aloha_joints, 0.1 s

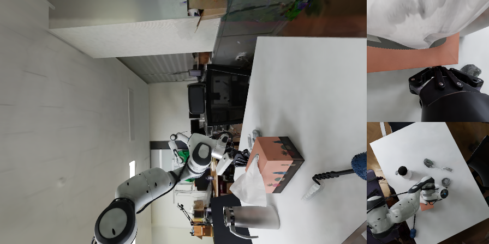R joints -24 49 20 -100 3 131 -7, 590 -11 73, -21 30 -93, 12 95 28, 0. Camera 97 -619 368, 82 57 7, 5 6 -100
[-0.425, 0.851, 0.348, -1.737, 0.058, 2.288, -0.119, 0.00]

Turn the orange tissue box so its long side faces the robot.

[-0.423, 0.811, 0.352, -1.795, 0.027, 2.303, -0.167, 0.00]
